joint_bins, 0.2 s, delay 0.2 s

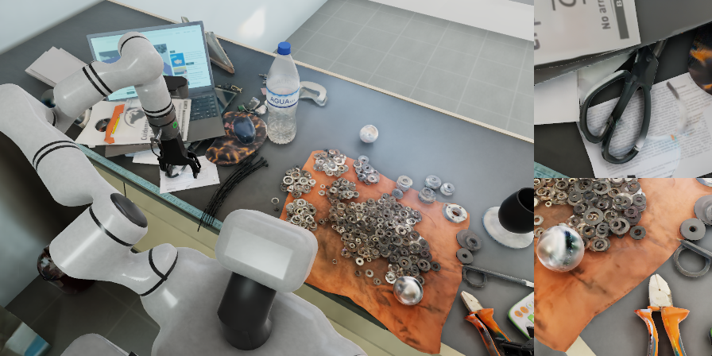R joints -11 54 -49 -96 -76 -106 138, 236 -396 74, 30 30 -91, 71 -70 0, 61. L joints -32 -42 94 98 81 105 -233, 268 361 47, 2 -1 -100, 39 -92 1, 61. Camera -98 -88 711, 54 30 -79, 48 -88 -1

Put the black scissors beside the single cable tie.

128 128 128 128 128 128 128 254 130 128 129 121 129 128 133 255
